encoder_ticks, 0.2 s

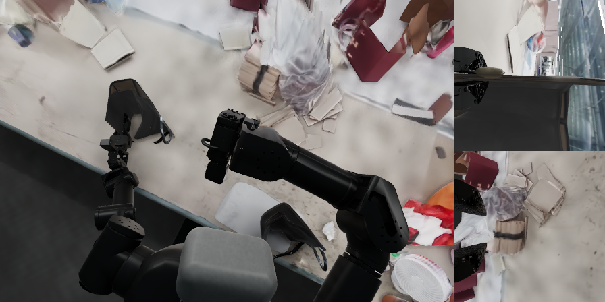R joints -105 -8 77 -97 24 -9 100, 471 108 465, 60 3 -80, -6 100 0, 42. L joints -8 24 32 -32 26 -38 -25, 428 689 72, 89 45 -1, 45 -89 4, 6. Camera 159 17 1117, 29 13 -95, 43 -91 0
859,1955,2922,945,2327,1941,3186,42,1956,2317,2415,1681,2349,1621,1761,6

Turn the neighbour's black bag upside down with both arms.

859,1955,2922,945,2327,1941,3186,41,2041,2289,2408,1498,2355,1695,1804,0
